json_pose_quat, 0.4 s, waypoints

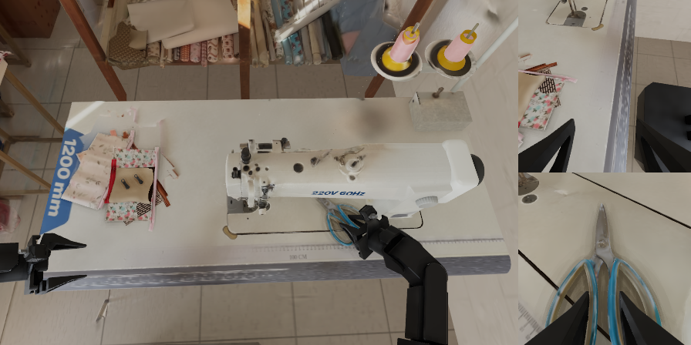R 633 -459 14, 60 50 -62, 64 -77 0, 30. L 528 156 118, 15 -77 -62, -98 -19 0, 61. Base. Camera 424 -201 827, 40 -3 -92, -2 -100 3
{"right": {"position": [0.633, -0.459, 0.014], "rotation": [0.149, -0.846, -0.304, -0.411], "gripper": 0.030}, "left": {"position": [0.528, 0.156, 0.118], "rotation": [0.276, 0.694, -0.573, 0.337], "gripper": 0.061}, "base": [0.000, 0.000, 0.000]}

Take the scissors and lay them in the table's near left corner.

{"right": {"position": [0.597, -0.474, 0.031], "rotation": [0.171, -0.830, -0.352, -0.396], "gripper": 0.018}, "left": {"position": [0.529, 0.156, 0.118], "rotation": [0.274, 0.693, -0.573, 0.341], "gripper": 0.062}}
